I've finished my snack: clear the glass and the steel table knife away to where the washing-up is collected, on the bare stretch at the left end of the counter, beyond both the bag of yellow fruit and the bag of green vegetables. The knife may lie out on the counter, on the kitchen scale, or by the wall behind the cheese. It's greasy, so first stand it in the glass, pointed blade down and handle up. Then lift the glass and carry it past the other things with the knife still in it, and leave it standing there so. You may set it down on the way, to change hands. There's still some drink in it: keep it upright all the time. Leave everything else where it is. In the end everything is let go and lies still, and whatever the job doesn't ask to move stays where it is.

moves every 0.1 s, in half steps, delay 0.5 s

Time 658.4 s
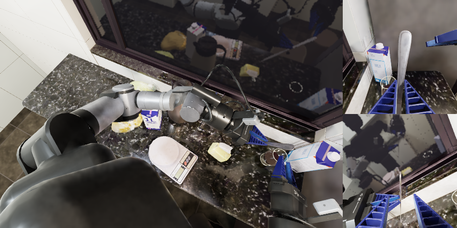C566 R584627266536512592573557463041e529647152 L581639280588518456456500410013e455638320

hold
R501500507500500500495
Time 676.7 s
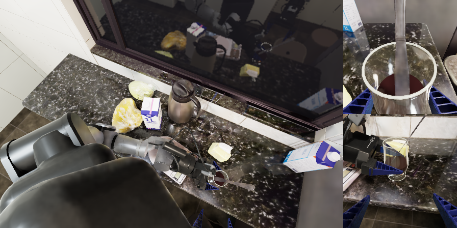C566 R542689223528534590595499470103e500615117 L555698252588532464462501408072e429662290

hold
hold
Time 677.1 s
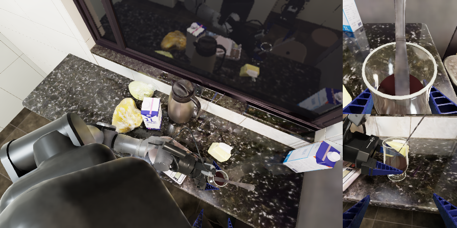C566 R542689223528534590595499470103e500615117 L555698252588532464462501408072e429662291

L490482504
L484472507
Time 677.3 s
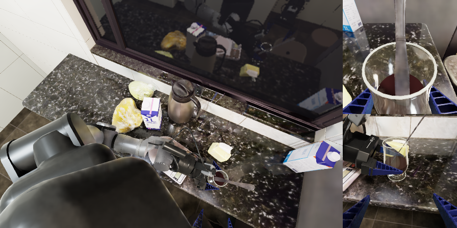C566 R542689223528534590595499470103e500615117 L555698252588532464462501408072e429662291

L467462515499496499490
L453456520
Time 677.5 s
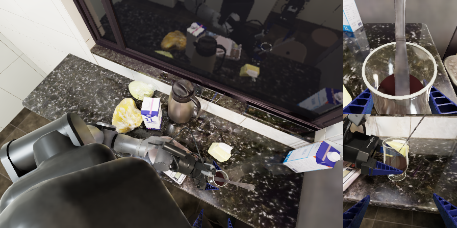C566 R542689223528534590595499470103e500615117 L555698252588532464462501408072e429662291

L431452526499494499490
L418446530500494497490
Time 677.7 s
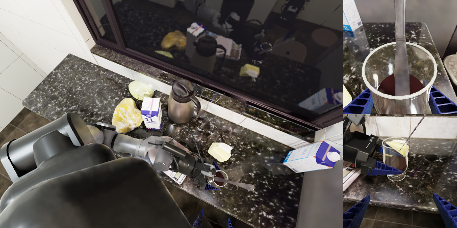C566 R542689223528534590595499470103e500615117 L554698252587533464462501408072e429662291

L400448537497494497490
L388448542497492497490
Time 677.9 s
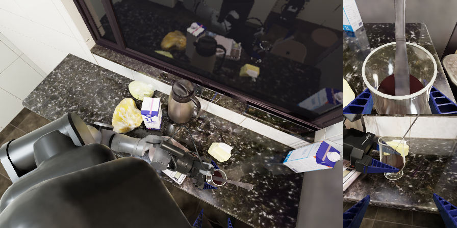C566 R542689223528534590595499470103e500615117 L551696253587533464462501408072e425661291

L384450543500492497490
L383448542500492497490
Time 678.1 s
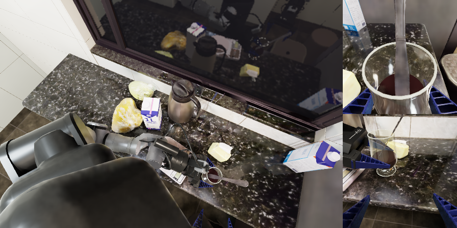C566 R542689223528534590595499470103e500615117 L545692256588533466463500407072e418660291

L385454547499488499490e391378515
L387458552499486499490
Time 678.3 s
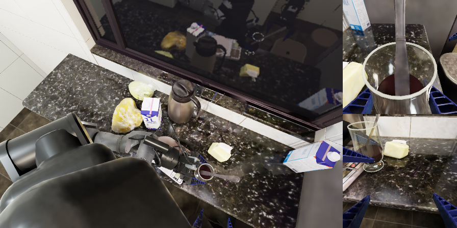C566 R542689223528534590595499470103e500615117 L536687259589533467465500406072e408657292

L389464560500480500490
L392470563500474500490
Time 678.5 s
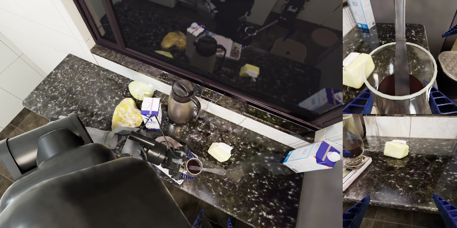C566 R542689223528534590595499470103e500615117 L523683264590533470468500405072e396649294

L396476573500466500490
L397482580500462500490
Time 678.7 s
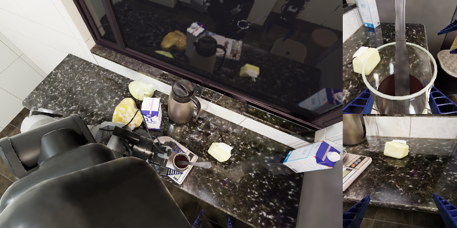C566 R542689223528534590595499470103e500615117 L511679269591532473471500404072e384637297

L397488589499458501490e485402473
L398494593500454503490e490422466
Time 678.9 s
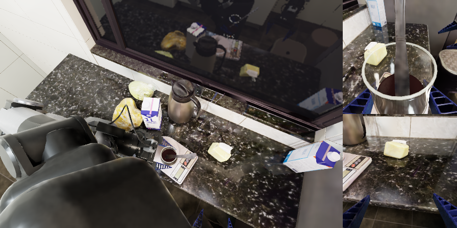C566 R542689223528534590595499470103e500615117 L499675275592532478477500403072e375623299

L401494596501452501490
L401494596501450501490
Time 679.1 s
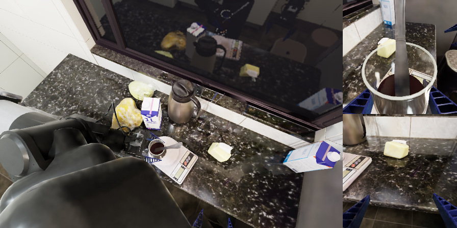C566 R542689223528534590595499470103e500615117 L488672282594531488488500401072e369608298

L399492597501450501490
L402490597500452500490
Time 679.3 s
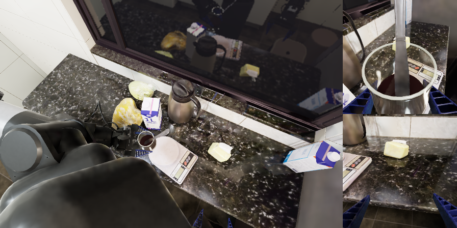C566 R542689223528534590595499470103e500615117 L478670291595531502502500400072e366597294

L402494597501454499490
L404498596503456500490
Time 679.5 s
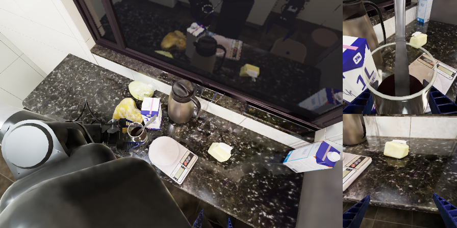C566 R542689223528534590595499470103e500615117 L467669301593532518520500402072e365589291

L404506596501458501490
L406510596503460500490
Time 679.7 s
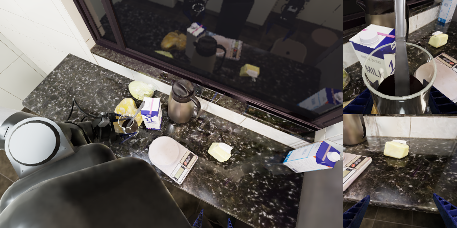C566 R542689223528534590595499470103e500615117 L457669311588532535537500407072e365585285

L409520596503466500490
L412528596503468500490
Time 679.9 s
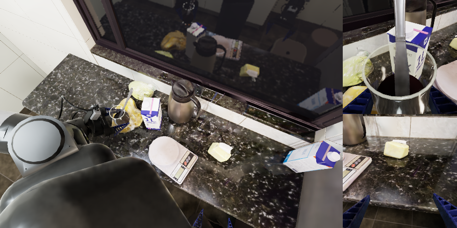C566 R542689223528534590595499470103e500615117 L446668322580532550553499415072e364582281

L413536598503470500490
L415540596503472500490
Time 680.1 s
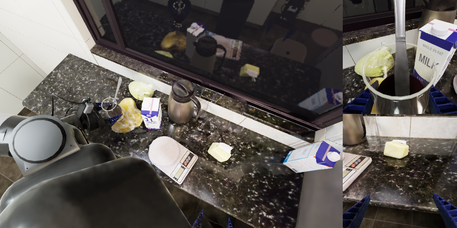C566 R542689223528534590595499470103e500615117 L436669332571533562566499425072e364582277

L415542596503474500490
L415542596503474500490
